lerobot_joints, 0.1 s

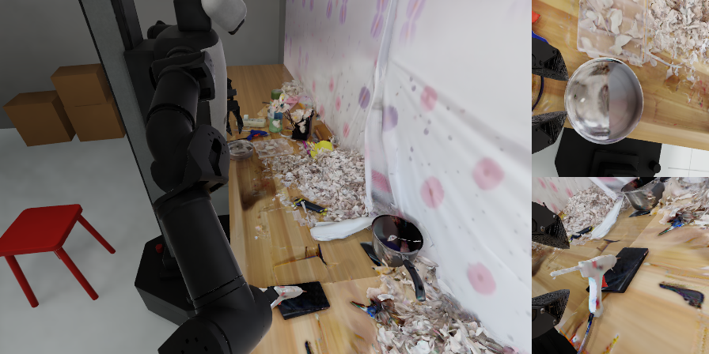R joints -14 -84 62 -34 -94 74 84, 152 -599 139, 45 62 -64, -71 -19 -68, 53. L joints 82 45 41 -129 -2 0 -52, 122 346 74, 13 -46 -88, -97 -23 -2, 38. Camera 115 -909 742, 10 79 -61, 99 -13 0
{"right_j1.pos": -13.7, "right_j2.pos": -83.6, "right_j3.pos": 62.2, "right_j4.pos": -34.3, "right_j5.pos": -94.1, "right_j6.pos": 74.3, "right_j7.pos": 84.1, "right_grip.pos": 57, "left_j1.pos": 81.6, "left_j2.pos": 44.7, "left_j3.pos": 41.1, "left_j4.pos": -129.5, "left_j5.pos": -2.0, "left_j6.pos": 0.4, "left_j7.pos": -51.7, "left_grip.pos": 42}

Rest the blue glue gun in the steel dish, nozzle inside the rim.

{"right_j1.pos": -13.7, "right_j2.pos": -83.6, "right_j3.pos": 62.2, "right_j4.pos": -34.3, "right_j5.pos": -94.1, "right_j6.pos": 74.3, "right_j7.pos": 84.1, "right_grip.pos": 58, "left_j1.pos": 75.0, "left_j2.pos": 41.3, "left_j3.pos": 41.7, "left_j4.pos": -125.5, "left_j5.pos": 7.9, "left_j6.pos": 8.4, "left_j7.pos": -49.0, "left_grip.pos": 50}
